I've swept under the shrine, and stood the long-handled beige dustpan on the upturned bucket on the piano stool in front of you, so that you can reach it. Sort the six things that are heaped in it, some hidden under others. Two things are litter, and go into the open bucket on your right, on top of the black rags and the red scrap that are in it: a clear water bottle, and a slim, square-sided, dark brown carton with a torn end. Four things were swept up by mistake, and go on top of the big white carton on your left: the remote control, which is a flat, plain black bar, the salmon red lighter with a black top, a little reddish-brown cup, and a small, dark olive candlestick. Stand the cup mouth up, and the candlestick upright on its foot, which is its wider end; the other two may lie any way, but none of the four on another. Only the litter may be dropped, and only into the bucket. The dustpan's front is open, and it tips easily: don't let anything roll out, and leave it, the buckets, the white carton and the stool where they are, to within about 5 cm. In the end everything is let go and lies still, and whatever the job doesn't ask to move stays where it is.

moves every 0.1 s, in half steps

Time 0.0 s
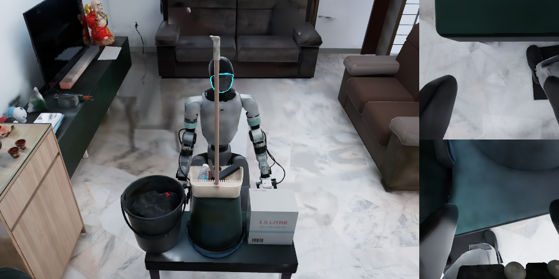C536 R462841582486581443403500523075e476761623 L585843595517591462402519503075e567758625

R494490508494484500500 L502484486492506504500
R486480516488468502500 L504468472484512510500
R480458520480446502500 L501442452476516514500
R480442520476432502500 L499426446474516514500
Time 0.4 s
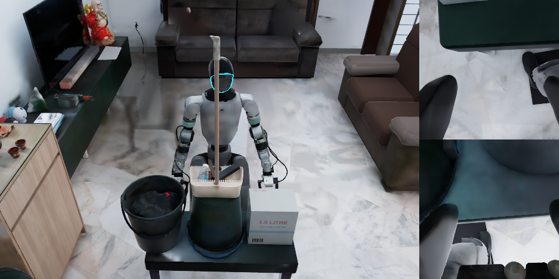C536 R459837587498577437400499502075e471760629 L586837593510588454401515508075e568759635

R490424522474422502495 L491404452476516514500
R500412522472418502495 L487388450474516514500
R510400522472416502495 L481366448474518516500
R514394520472418502500 L479352448476518516500
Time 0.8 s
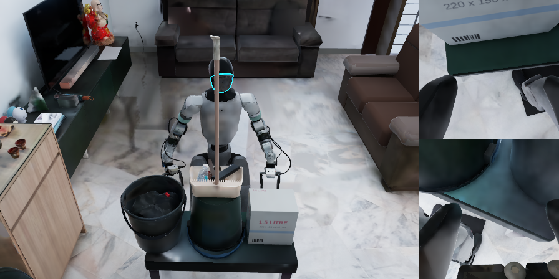C536 R458823593531568434412495453069e462755639 L584819586497582443402508517075e572756646

R522388518472418502500 L475342446478520516500
R522384514472418502500 L469340446478520514500
R520380508472418504494 L467344440478520514500
R520378502474420504494 L463348438480520514500
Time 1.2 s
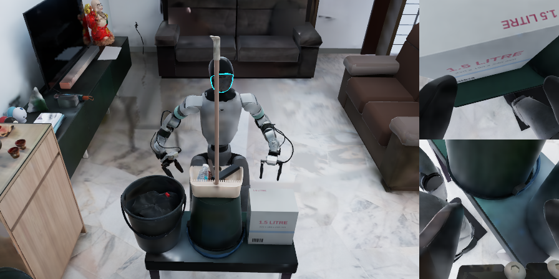C536 R462803596561561450448484416065e453747643 L579792575483574435404503529075e578752647

R520378486474420506494 L465358438484518512500
R518378472474422508500 L465368444486518510500
R518380456474422512500 L472388456488514508500
R519380446474424514500 L476404464490512508500
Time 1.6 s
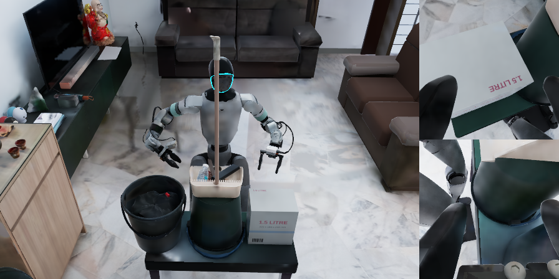C536 R466783591576561478497470405061e444738637 L573770564471566430408501539075e583750636

R529384438474426520494 L482424474492510508500
R537390438474428522494e469428410 L486436478492508506500
R555406437472430528495e483432406 L494462490496504504500
R565420441474432530500 L498478496
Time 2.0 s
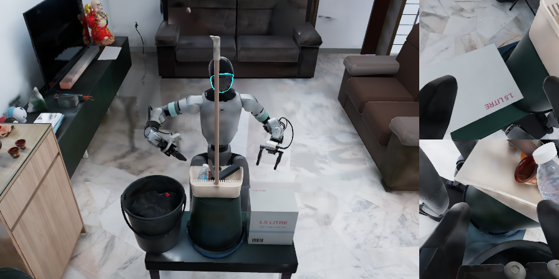C536 R474764579569572502546458422054e440727621 L570762560466563430410499543075e585748630

R573444451478440532500 L502488500
R566462459480448538500 L504488498
R564486471482452542500e531486418 L504488498
R566498475482454544500e539476418 L504488498
